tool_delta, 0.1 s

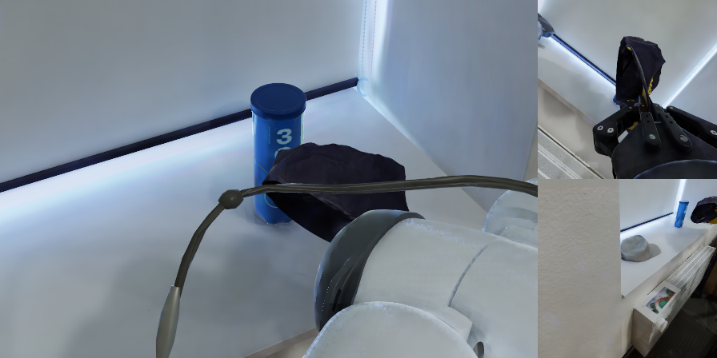R 199 761 772, -65 -8 76, 65 -56 51, 6. Camera 919, 0 64 77, 100 0 0

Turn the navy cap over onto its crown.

R499499500501498552494
